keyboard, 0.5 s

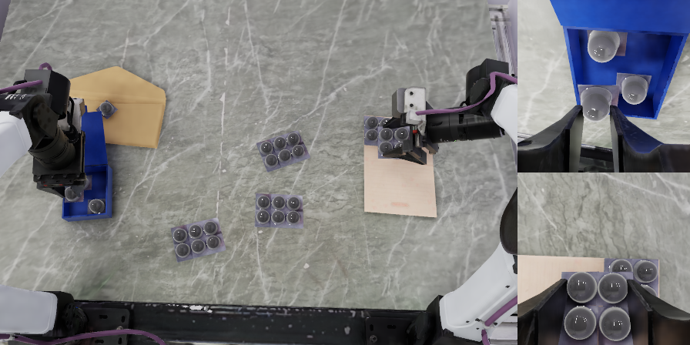R 254 762 332, -80 59 12, 6 -13 99, 50. L -333 768 235, -14 99 4, 99 13 9, 22. Camera 833, 1 94 33, 100 -1 0

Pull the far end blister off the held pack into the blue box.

R> f1 s1 x5 L> x7
